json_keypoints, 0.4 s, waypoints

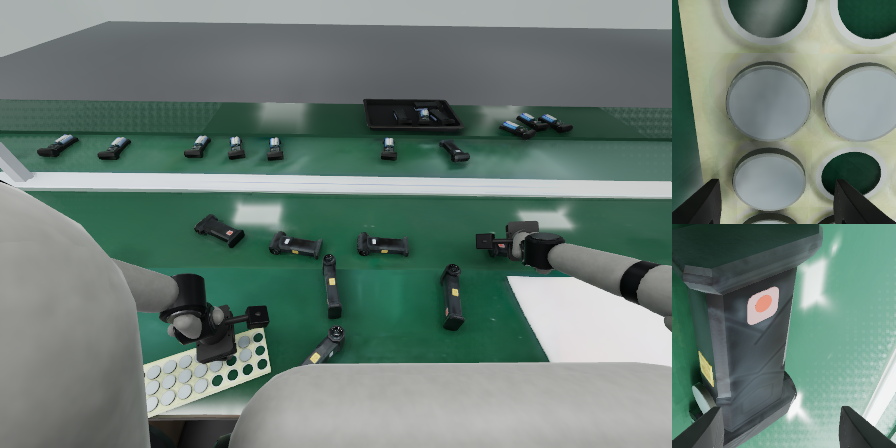R 560 -464 65, 57 -41 -71, 78 0 62, 44. L 292 300 15, 0 0 -100, -94 -33 0, 43. Base. Camera 67 62 649, 69 -1 -72, -1 -100 1
{"right": {"points": [491.6, -414.9, 150.9, 534.9, -464.0, 45.4, 584.6, -464.1, 85.0]}, "left": {"points": [292.8, 300.0, 134.9, 262.4, 289.8, 15.0, 322.2, 311.0, 14.8]}, "base": [0.0, 0.0, 0.000]}

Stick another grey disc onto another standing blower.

{"right": {"points": [490.8, -418.7, 167.9, 534.6, -468.7, 63.0, 584.3, -468.5, 103.2]}, "left": {"points": [293.7, 299.3, 135.0, 263.7, 289.2, 15.0, 323.1, 310.1, 14.9]}}
